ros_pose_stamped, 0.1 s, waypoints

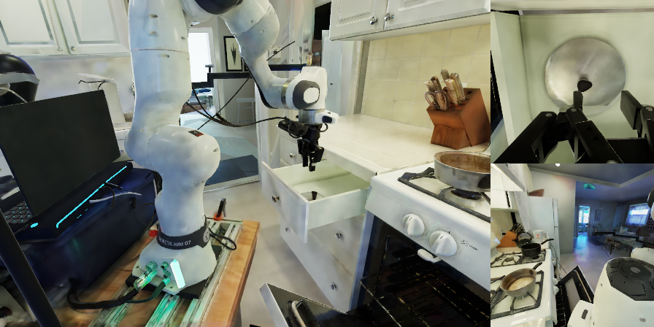R 299 414 -12, -1 -1 -100, -53 85 0, 40. Camera 294 -442 350, -25 89 -38, 97 25 -6
pose: {position: {x: 0.2994, y: 0.4140, z: -0.0123}, orientation: {x: 0.277, y: -0.961, z: 0.003, w: 0.005}}
gripper: {position: 0.0401}

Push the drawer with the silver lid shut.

pose: {position: {x: 0.2609, y: 0.3902, z: 0.0026}, orientation: {x: 0.282, y: -0.959, z: 0.000, w: -0.003}}
gripper: {position: 0.0312}
